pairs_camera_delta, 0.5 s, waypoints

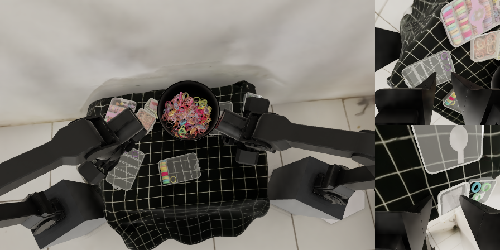R 184 8 833, 8 -12 99, 16 -98 -13, 43. L -182 77 758, 4 19 98, 68 -72 11, 24. Camera 829, 0 -27 -96

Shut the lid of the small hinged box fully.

R: position x=+0 y=+0 z=+0 rotation rx=+0.0 ry=-0.1 rz=+0.0 grip=+1 | L: position x=-50 y=+10 z=-59 rotation rx=+11.6 ry=+14.5 rz=-4.0 grip=-1
